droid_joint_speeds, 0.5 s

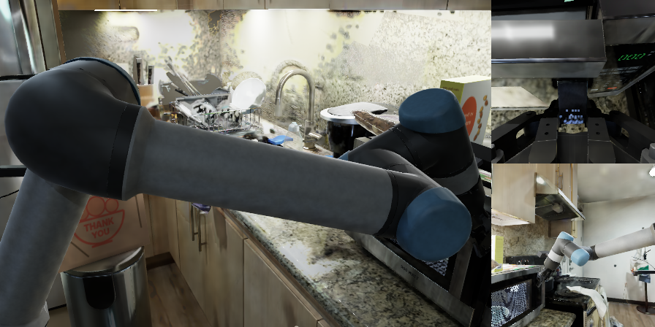R joints -191 -63 77 -135 -81 -15, 803 16 209, 52 6 -85, 11 -99 0, 22. Camera 262 -442 580, 27 89 -36, 96 -29 0

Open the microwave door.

[0.02, -0.14, 0.21, -0.10, -0.10, 0.17, 1.00]
